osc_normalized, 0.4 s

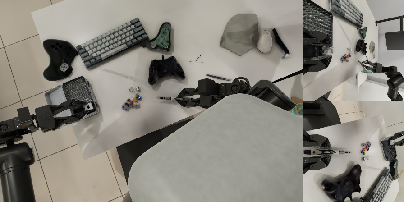R 262 -108 30, 24 61 -75, 93 -37 0, 14. L 336 254 72, 7 -91 -42, -100 -7 0, 23. Camera 165 45 833, 15 -5 -99, -31 -95 0

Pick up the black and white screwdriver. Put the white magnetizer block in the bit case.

[-0.001, 0.001, -0.036, 0.000, 0.000, 0.000, 1.00, 0.000, -0.004, -0.038, 0.003, -0.009, -0.021, 1.00]
